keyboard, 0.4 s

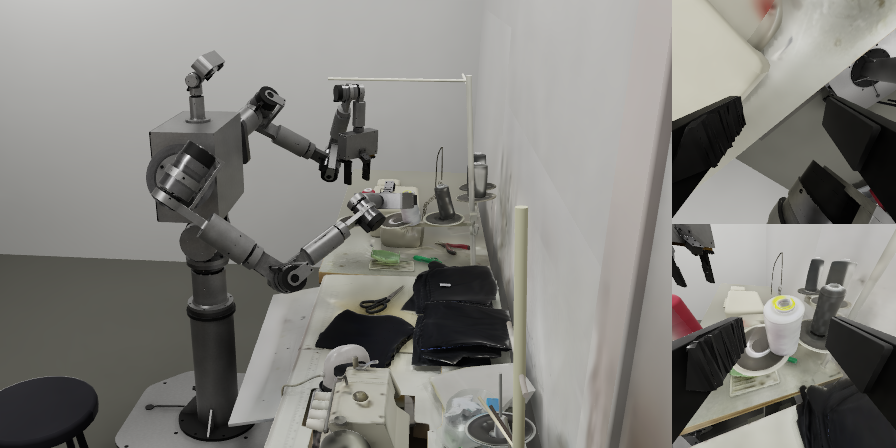R 187 630 1928, 46 26 85, 89 -15 -43, 72. L 71 670 2291, -2 100 2, -76 0 -65, 72. Camera 884, 0 34 94, 100 0 0

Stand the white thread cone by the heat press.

R> d9 f16 w16 x1
